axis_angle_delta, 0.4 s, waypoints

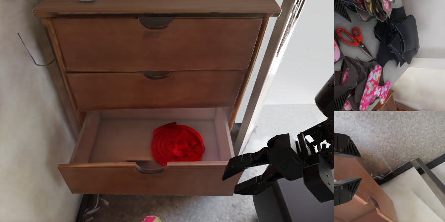R 353 -70 -132, 64 -1 -77, 68 -46 57, 40. L 371 436 200, 73 -34 -59, -42 -91 0, 108. Camera 518 222 409, 0 -70 -71, -100 0 1

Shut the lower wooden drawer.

right position: 0.0 -3.0 -7.0; rotation: -0.63 0.02 0.78 0.8; gripper: 4.0
